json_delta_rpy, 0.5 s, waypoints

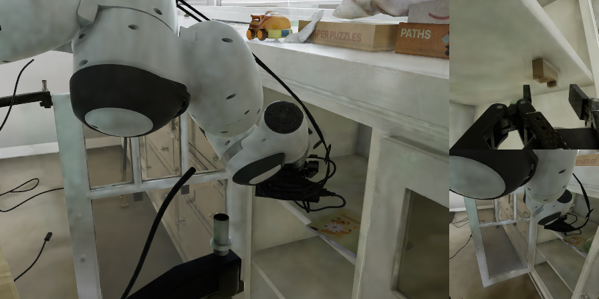R 773 47 58, 57 49 -66, -66 75 -1, 47. Camera 78 -636 470, 55 76 -33, 81 -58 0

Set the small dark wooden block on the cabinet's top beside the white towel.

{"arm": {"position": {"x": 30.8, "y": 28.6, "z": -42.7}, "rotation": {"roll": -0.1, "pitch": 0.2, "yaw": 0.0}}}
